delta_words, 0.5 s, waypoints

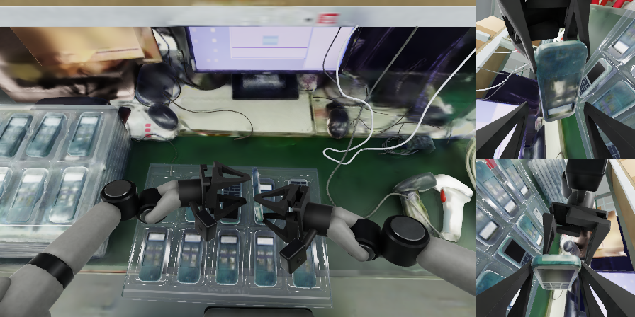R 43 528 177, -89 34 31, -19 -88 44, 52. L 5 541 222, 97 20 15, -12 89 -43, 65. Camera 700, -1 88 48, 100 1 0

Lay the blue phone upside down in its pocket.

R left 131 down 26 away 22 tipaway 11 ccw 7 tipright 32 close 11 L left 184 up 21 near 16 tipaway 7 ccw 4 tipleft 35 open 1
